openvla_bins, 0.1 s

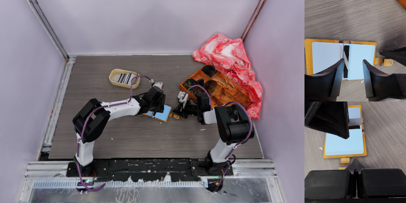R 125 49 1049, -84 -13 53, 40 -80 45, 0. L 39 31 1048, 38 -11 92, 92 16 -36, 43. Camera 966, -2 -49 -87

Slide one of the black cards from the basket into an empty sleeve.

127 127 127 127 129 130 0 128 127 127 128 128 128 127
